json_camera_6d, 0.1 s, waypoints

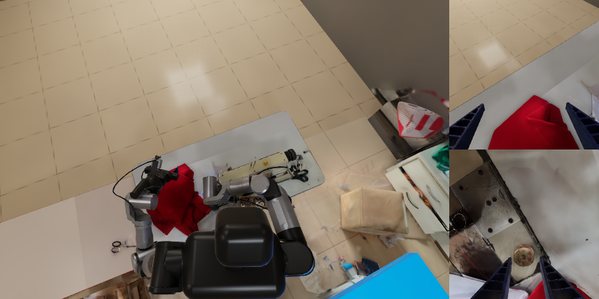R -43 304 1303, 15 39 91, -10 92 -38, 36. L -296 82 1197, 20 -51 84, 97 21 -10, 103. Camera 1340, -1 -39 -92
{"right": {"position": [-0.043, 0.304, 1.303], "rotation": [0.983, 0.036, -0.179, -0.104, 0.918, -0.383], "gripper": 0.036}, "left": {"position": [-0.296, 0.082, 1.197], "rotation": [0.124, -0.834, -0.538, 0.972, 0.211, -0.102], "gripper": 0.103}}

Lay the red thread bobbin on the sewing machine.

{"right": {"position": [-0.037, 0.303, 1.261], "rotation": [0.984, 0.038, -0.174, -0.104, 0.916, -0.388], "gripper": 0.038}, "left": {"position": [-0.296, 0.082, 1.197], "rotation": [0.124, -0.834, -0.538, 0.972, 0.211, -0.102], "gripper": 0.103}}
